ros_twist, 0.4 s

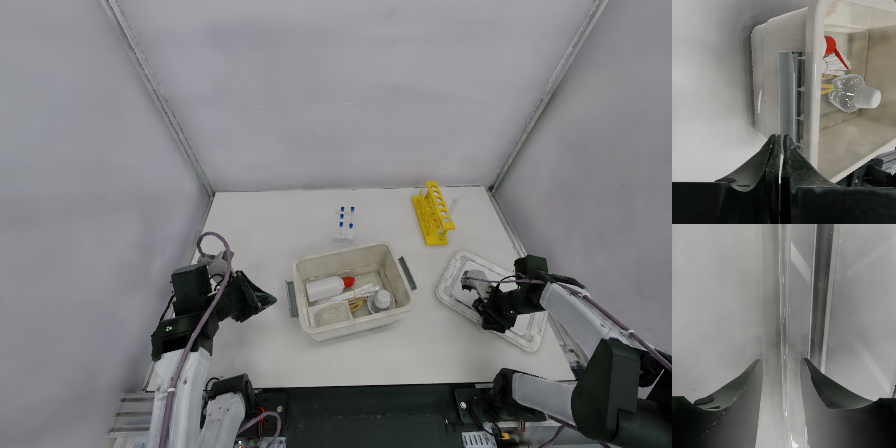R 192 -333 38, 20 31 -93, 80 -60 -3, 25. L 212 242 177, 68 -41 -61, 16 -73 66, 0. Camera -76 73 802, 63 0 -77, -2 -100 -2

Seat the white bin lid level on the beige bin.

right_twist: {linear: {x: -0.011, y: 0.002, z: 0.022}, angular: {x: 0.00, y: 0.00, z: 0.00}}
right_gripper: {position: 0.026}
left_twist: {linear: {x: 0.000, y: 0.000, z: 0.000}, angular: {x: 0.00, y: 0.00, z: 0.00}}
left_gripper: {position: 0.000}
